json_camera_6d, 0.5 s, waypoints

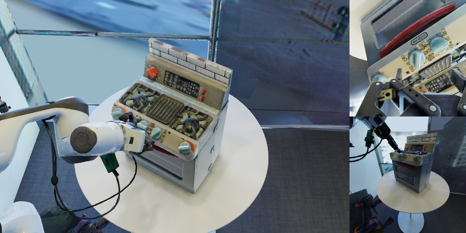R -98 53 1176, 38 -1 92, -49 -85 20, 87. Camera 1338, 0 -65 -76
{"arm": {"position": [-0.098, 0.053, 1.176], "rotation": [-0.782, 0.529, 0.329, -0.490, -0.849, 0.199], "gripper": 0.087}}

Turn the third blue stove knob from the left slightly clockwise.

{"arm": {"position": [-0.083, 0.061, 1.208], "rotation": [-0.781, 0.530, 0.330, -0.489, -0.848, 0.204], "gripper": 0.033}}
